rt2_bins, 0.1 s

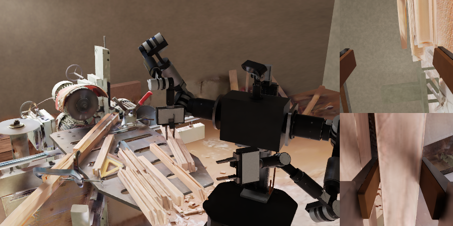R 403 -342 41, 0 0 -100, 65 -76 0, 28. L 701 48 96, 72 -70 -2, 6 9 -99, 65. Base. Head -35 31. Camera 1922 494 808, -82 -45 -34, -48 88 0

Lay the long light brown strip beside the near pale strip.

0 128 128 128 128 128 128 213 128 128 128 128 128 128 34 128 128 128 128 128
